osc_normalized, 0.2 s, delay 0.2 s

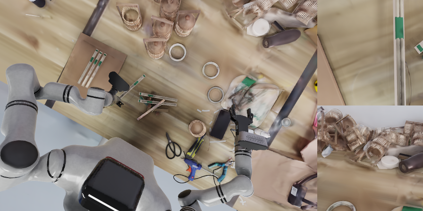R 429 -332 197, 79 20 -58, 25 -97 1, 66. L 173 193 75, -3 1 -100, -31 -95 0, 9. Camera 295 20 961, -5 -3 -100, 50 -86 0

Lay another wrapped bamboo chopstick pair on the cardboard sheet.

[0.000, 0.000, 0.000, 0.000, 0.000, 0.000, -1.00, -0.017, 0.182, -0.001, 0.001, -0.014, 0.075, 1.00]
